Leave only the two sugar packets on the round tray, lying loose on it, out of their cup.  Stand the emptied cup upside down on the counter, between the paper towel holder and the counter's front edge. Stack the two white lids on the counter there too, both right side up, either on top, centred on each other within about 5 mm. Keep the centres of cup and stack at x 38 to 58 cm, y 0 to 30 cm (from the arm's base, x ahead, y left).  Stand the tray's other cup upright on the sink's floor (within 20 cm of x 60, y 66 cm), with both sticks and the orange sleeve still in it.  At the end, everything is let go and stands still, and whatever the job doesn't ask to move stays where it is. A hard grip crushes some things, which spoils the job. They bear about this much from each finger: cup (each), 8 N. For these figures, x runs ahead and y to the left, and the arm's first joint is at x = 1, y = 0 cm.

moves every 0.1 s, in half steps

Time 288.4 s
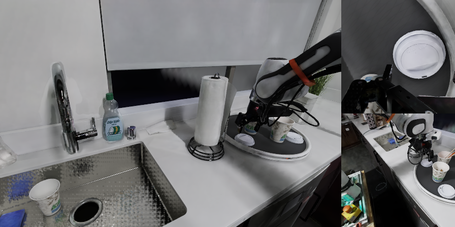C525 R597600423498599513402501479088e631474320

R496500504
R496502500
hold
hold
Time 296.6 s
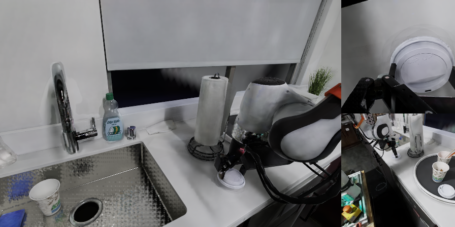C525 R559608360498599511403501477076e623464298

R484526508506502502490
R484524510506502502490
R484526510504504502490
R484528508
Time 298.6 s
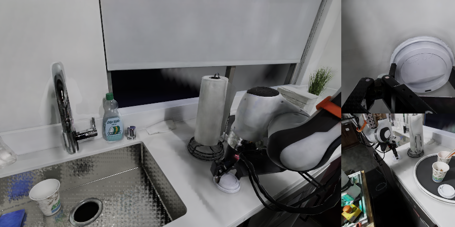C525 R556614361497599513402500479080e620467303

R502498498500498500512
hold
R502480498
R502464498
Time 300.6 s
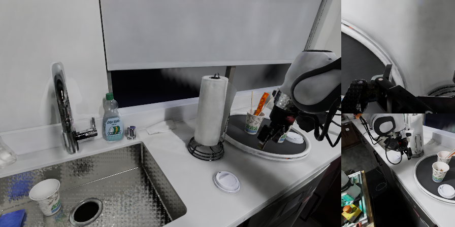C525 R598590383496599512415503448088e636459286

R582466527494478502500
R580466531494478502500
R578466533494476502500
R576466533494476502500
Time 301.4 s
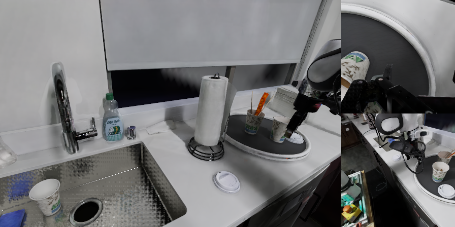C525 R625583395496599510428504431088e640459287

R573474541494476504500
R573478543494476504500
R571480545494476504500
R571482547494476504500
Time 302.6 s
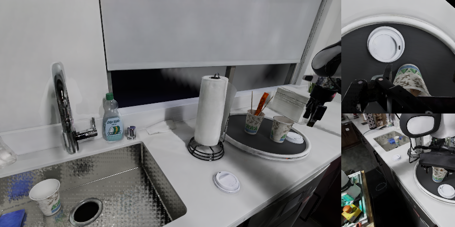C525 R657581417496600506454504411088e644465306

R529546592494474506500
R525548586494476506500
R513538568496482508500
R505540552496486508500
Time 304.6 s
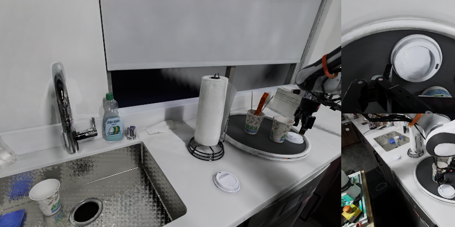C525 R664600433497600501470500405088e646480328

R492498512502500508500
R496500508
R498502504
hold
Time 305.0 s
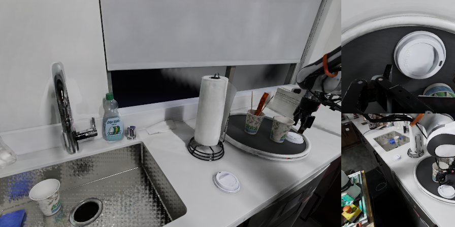C525 R664600434493600502470500405088e647480328

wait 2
R498498496
R500498496
R500498496
R500498496
R500498496
R500498496
R500514494
R500526494
R500532494
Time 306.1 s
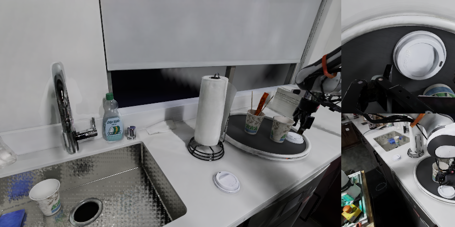C525 R663601434493600501470499405088e647481329

R500538496
R500536500
R500532504
R500528506
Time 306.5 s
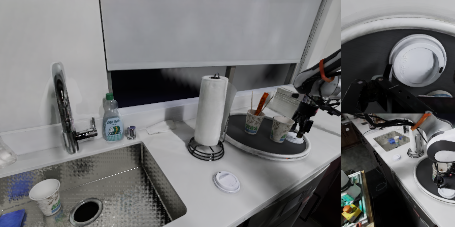C525 R663606433493600500470498405088e647483330

R502522506
R502520506
R502520506
R502522506
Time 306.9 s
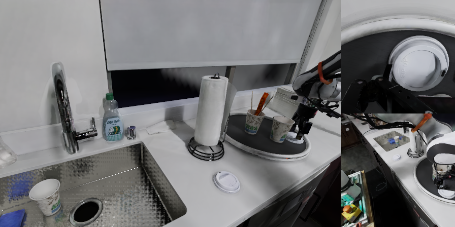C525 R663608433493600500469498405088e647484331

R502518506
R502514506
R502508506
R500506506
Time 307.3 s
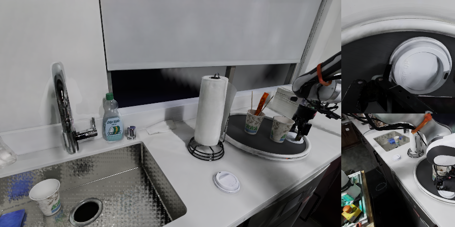C525 R663609434493600500469498405088e647484332

R500504504
hold
hold
R500502496
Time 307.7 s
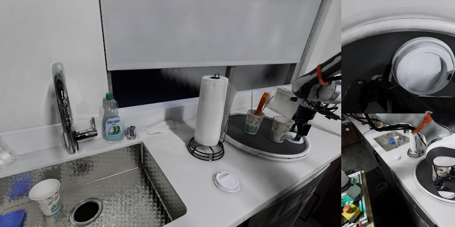C525 R663610434493600502470500405088e647485332

hold
hold
hold
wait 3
R500496498500500500478
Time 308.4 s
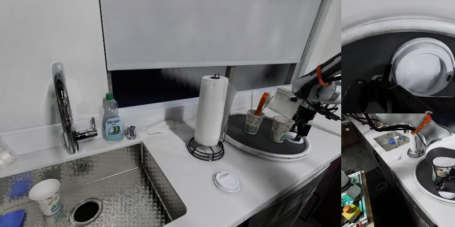C525 R664610434493600502470500405088e647485332

R500496498500500500478
R500494498500500500481
R500498496500500500490
R500484496498500500491
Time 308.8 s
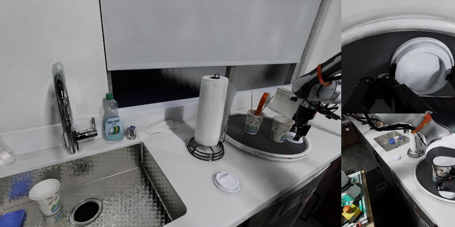C525 R664609434493600502470500405075e647484332

R500468496498500500491
R500430494498500500491
R500396494
R500410490
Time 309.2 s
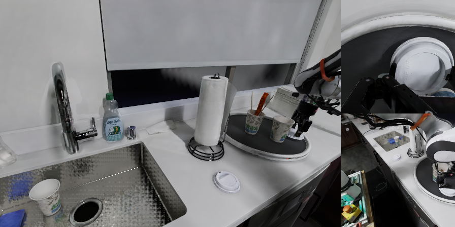C525 R663602435492600504470501405075e647482330

R502434490
R504468490
R506492488494500496490
R508502488494500496490
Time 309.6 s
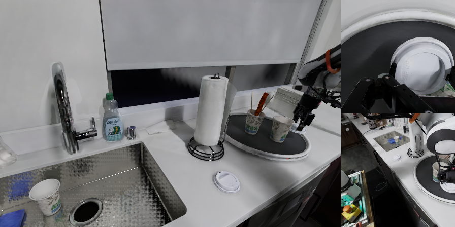C525 R662596435492600504470501405075e647479326

R508502488494500496490
R508500492496500496490
R508498496
R506498500
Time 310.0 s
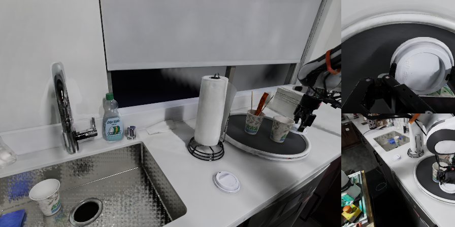C525 R663596434493600502471500404075e647479326

R504498500
hold
hold
hold
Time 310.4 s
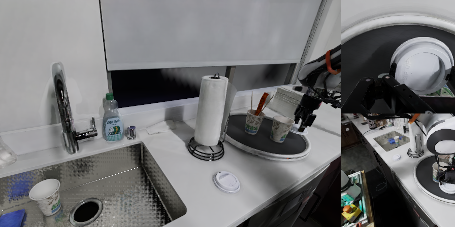C525 R663596434493600502470500405075e647479326

hold
hold
R498498502
R498498502
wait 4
R502500484
R504500466500504500490
R505502438500506500490
R505502414500508500490
R501502400502508500490
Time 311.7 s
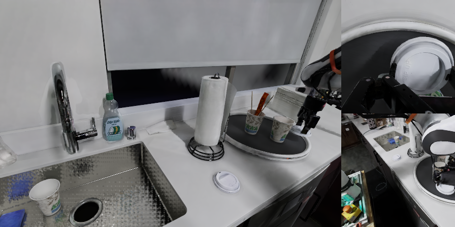C525 R664597427493600500468498405075e647476323

R495500394504510500490
R487500392504510498490
R479500392506510498490
R469500396506510498490
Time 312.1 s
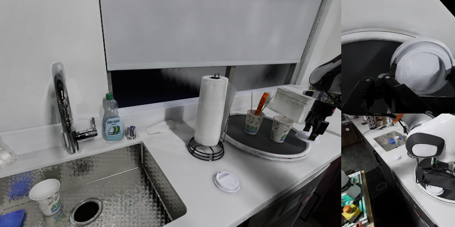C525 R664597415493600500463497407075e647470316

R461500398506510498490
R451500405506510498490
R443500411506510498490
R435502419506510498490
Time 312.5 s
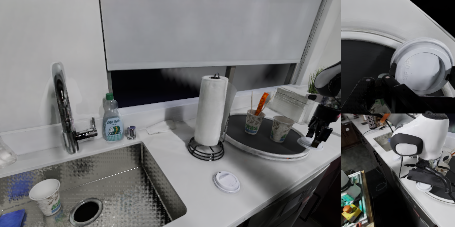C525 R656597401493600500458497409075e644465305

R429502427506510498490
R423502435508508498490
R419500443508508500490
R417500451508508500490
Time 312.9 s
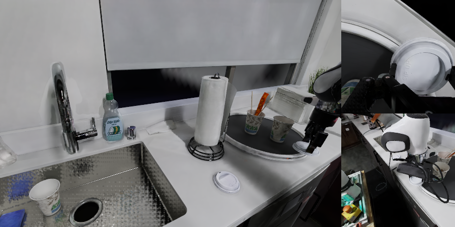C525 R646598393493600500454497411075e643462299

R415500455506508500490
R415500461506508498490
R414502463506508498490
R416502465508508498490
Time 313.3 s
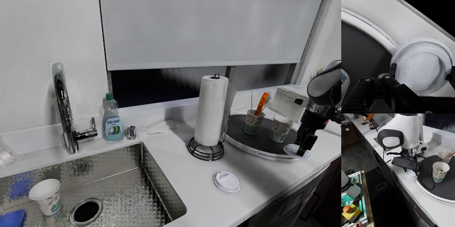C525 R631598387494600500450497413075e640460294

R416502465508508500490
R416502465506508500490
R418502467506508500490
R416502467506508500490
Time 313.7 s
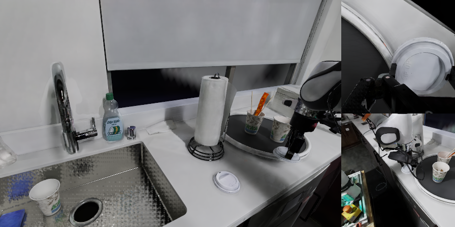C525 R617599382494600501447497415075e638460292

R416502467506508498490
R416504467506508498490
R416504469508506500490
R418504469508506500490
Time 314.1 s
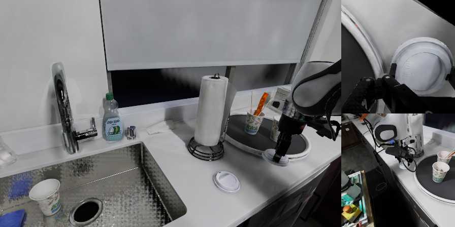C525 R604599377495600501444498417075e635460290

R418504469506508500490
R418504469506508500490
R416504469506508502490
R416506471506508502490
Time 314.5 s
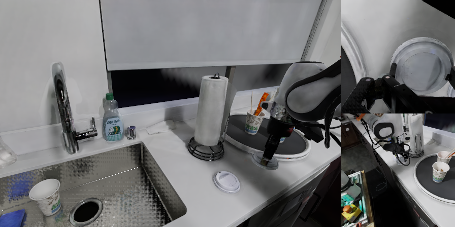C525 R591599372495600502440498420075e633460289

R414506471506508502490
R414508473504508500490
R412510475504506502490
R408512479504506502490
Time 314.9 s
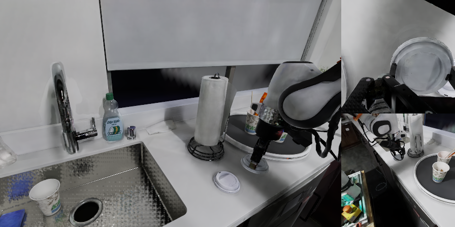C525 R579599367496600503437500422075e631460289

R404514481504506502490
R402516481502508502490
R404518483502508502490
R426518491502506504490
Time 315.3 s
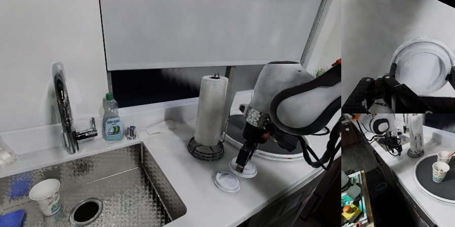C525 R567599362496600504434501425075e628461290

R438526495
R448530499
R452534499500502504490
R452534499
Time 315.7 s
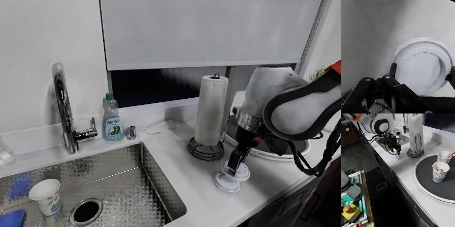C525 R561601361496600504433501426075e626462293

R460528501
R468528502
R474528504
R478530504
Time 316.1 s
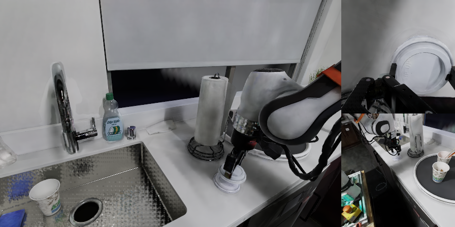C525 R559604360496600504433501426075e624463295

R480530504
R480532504
R480528504
R480522504
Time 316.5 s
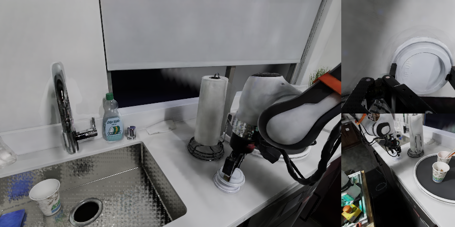C525 R558606360497600504433501426075e623464297

R482518504
R482514506
R484512506
R484510506
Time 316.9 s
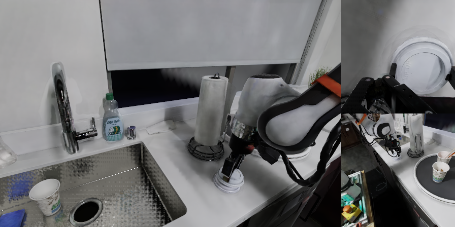C525 R558607360496600504433500426075e623464298

R484510506
R486510504
R490508502
R494504500
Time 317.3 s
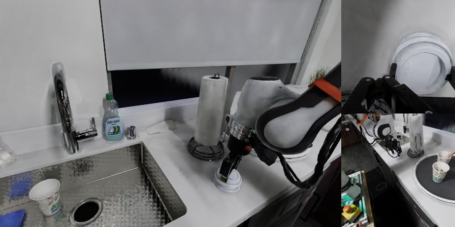C525 R556609361495600504433500426075e622465300

hold
hold
hold
hold
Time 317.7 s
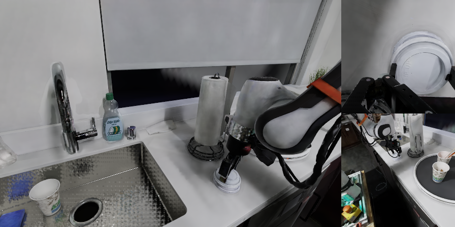C525 R556609361495600504433500426075e622465300

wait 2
R504498500
R504498500
R504498500
R504498500
R504500498
R504504498
R504506498
R504510498
R504514498
R504516496
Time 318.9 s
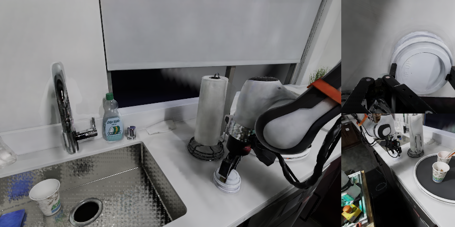C525 R556609361495600505433500426075e622465300

R504520496
R504520498
R502520498
R502518500
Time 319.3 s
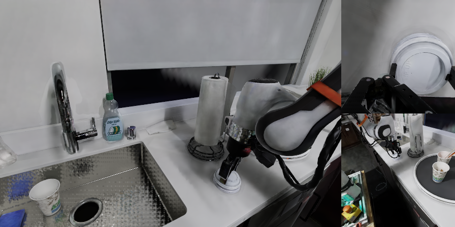C525 R556610360495600504433500426075e621466301

R502516500
R502514500
R502512500
R502512500
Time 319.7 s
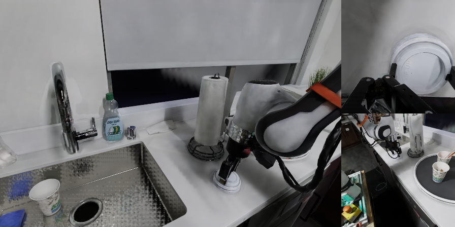C525 R556611360495600504433500426075e621466301

R504510500
R504508502
R504504502
hold
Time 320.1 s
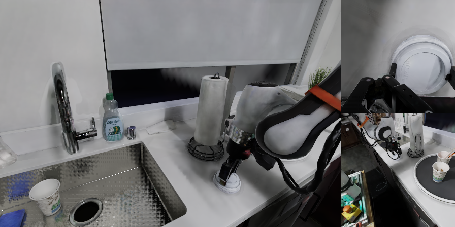C525 R556612360495600504433500426075e621466302

hold
hold
hold
R498498498500500500514
R498496498500500500513
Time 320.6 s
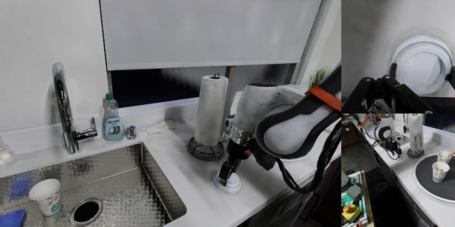C525 R557612361495600504433500426078e621466302

R498496498500500500513
R498496498500502500505
R500478500
R500462500
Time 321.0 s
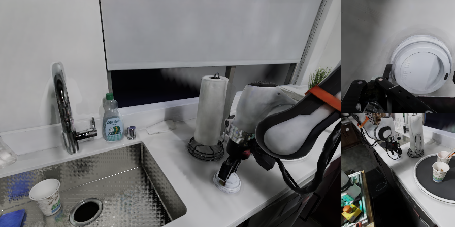C525 R556612361494600505433500426088e621466302

R506434502
R512412500502502500500
R534412506504500506500
R556420511508498510500
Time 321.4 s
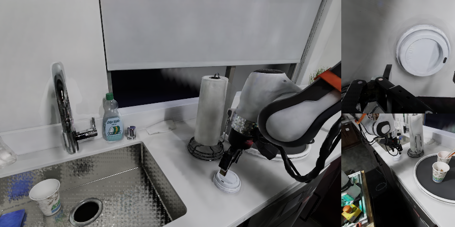C525 R557602363492599508432501427088e624463296

R582448515512498514500
R598472519514498518500
R604488523518498520500
R606496525518498520500
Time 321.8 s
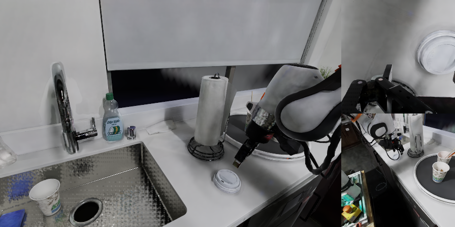C525 R569598368483597515431499427088e629460288

R604498527520496520500
R600496529520496520500
R594494531522496520500
R590492531522496520500
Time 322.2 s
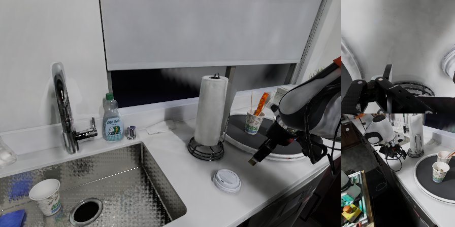C525 R583599373473593524431499428088e632459287

R590492533524494522500
R593492539526494522500
R591490547528494526500
R589490553528494528500
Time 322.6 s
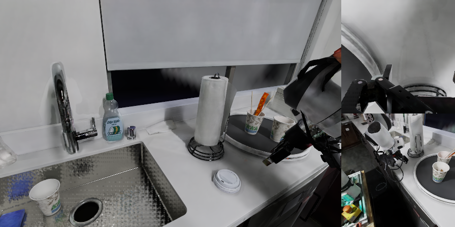C525 R595600375468590530431500428088e633459287

R587488559528494530500
R589484565530496530500
R585482565530498530500
R579484561528498528500
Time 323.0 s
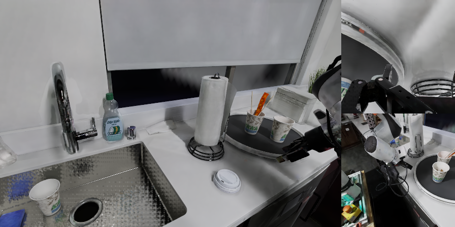C525 R612600382455579541432498427088e638459289

R575486559528498526500
R575490557528498524500
R575494561526498524500
R575496567526500524500
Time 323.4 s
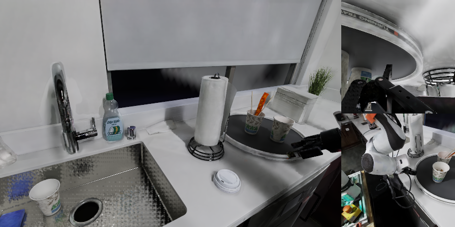C525 R622598387446569548432498427088e642460291

R575496577526500524500
R575498581526498522500
R573498585526496522500
R571500587526496520500
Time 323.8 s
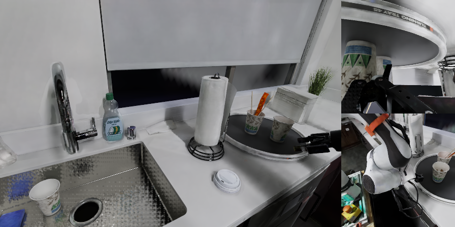C525 R634595398438554557431498428088e646463300

R567500591526496520500
R561500589526496520500
R545502571520496514500
R539504566518496512500
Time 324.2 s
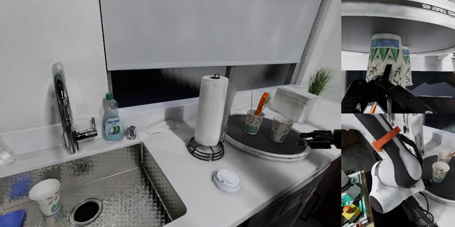C525 R643594407434543562431498428088e649467310

R531500562518496512500
R527494560518496512500
R527494554516498510500
R523496544514498506500
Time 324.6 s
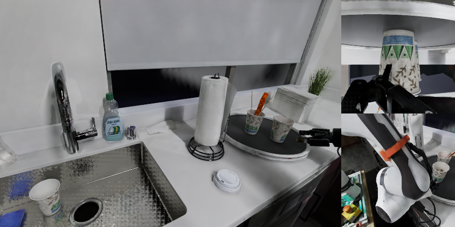C525 R645593412431537563432497427088e650471316

R518496538514498506500
R516494536514498506500
R516494536514500506500
R516494536512500506500
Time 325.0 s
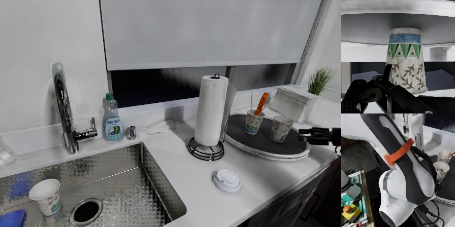C525 R647593415430534563433497426088e651473319

R516494536512500506500
R516494536512500506500
R512494530512502506500
R510496526510502504500
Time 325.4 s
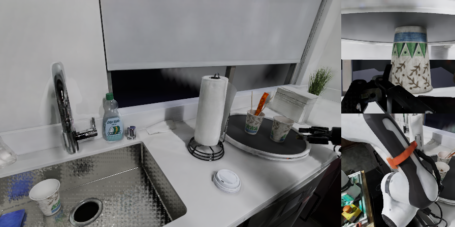C525 R648593418429532563433498426088e652475321

R508496522510502504500e500516520
R506494522510502504500
R506494522510502504500
R504496522510502502500
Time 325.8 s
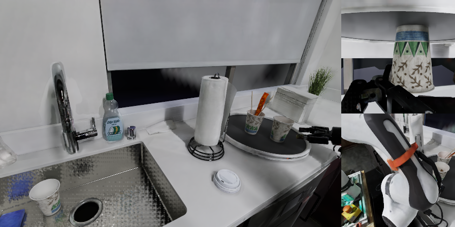C525 R649592419429530564433498426088e652475322

R504498518508502502500
R504500510
R502500506
hold
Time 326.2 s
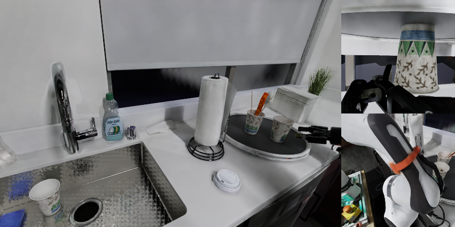C525 R649593420429527565432500426088e652477323

hold
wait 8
R488504506
R478512516
R466520528
